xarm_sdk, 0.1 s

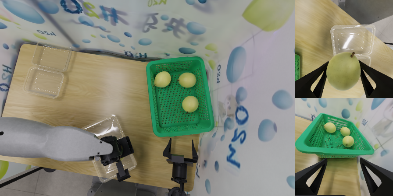R 364 -252 107, 93 -2 -36, 10 -95 29, 89. L 289 5 127, -19 -1 -98, -51 85 9, 76. Camera 428 -91 842, 14 2 -99, 15 -99 0
right.set_servo_cartesian([363.6, -251.6, 106.8, 140.8, -62.4, 41.7])
right.set_gripper_position(844)
left.set_servo_cartesian([288.5, 5.5, 126.9, 174.6, -9.5, -148.3])
left.set_gripper_position(715)

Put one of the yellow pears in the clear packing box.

left.set_servo_cartesian([258.9, 27.0, 117.7, 173.6, -10.1, -145.0])
left.set_gripper_position(668)
